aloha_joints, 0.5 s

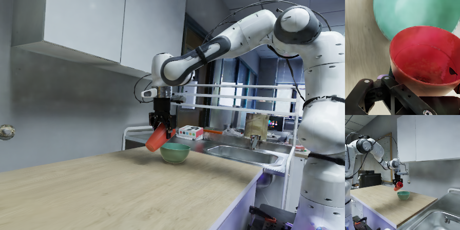R joints -21 9 27 -113 -14 119 -69, 578 23 127, -2 -12 -99, -99 14 0, 72. Camera 79 737 269, 54 -84 -5, -84 -54 9
[-0.366, 0.161, 0.476, -1.966, -0.237, 2.069, -1.211, 0.82]

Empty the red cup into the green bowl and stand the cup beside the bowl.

[-0.372, 0.158, 0.471, -1.954, -0.190, 2.073, -1.259, 0.37]
